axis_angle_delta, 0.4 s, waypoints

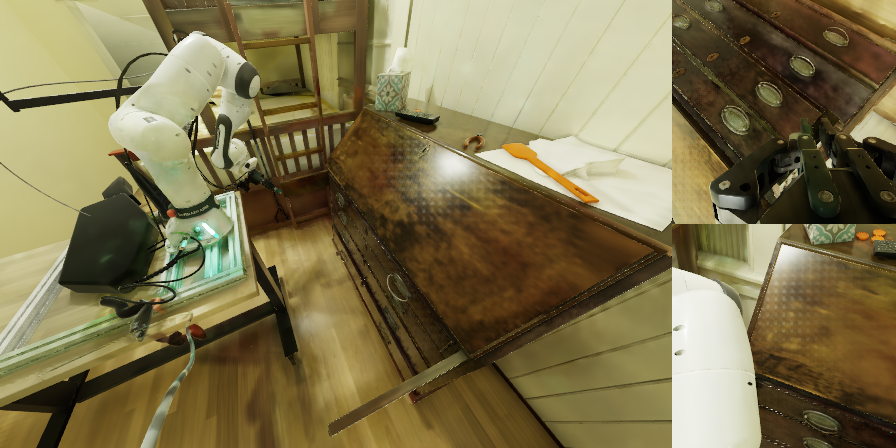R 275 287 -73, 61 -57 -55, 4 71 -70, 15. Camera 231 -669 517, 25 67 -70, 90 -42 -8

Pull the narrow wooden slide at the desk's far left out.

position: 0.1 0.0 0.1; rotation: -0.61 -0.37 -0.70 0.6; gripper: 0.0
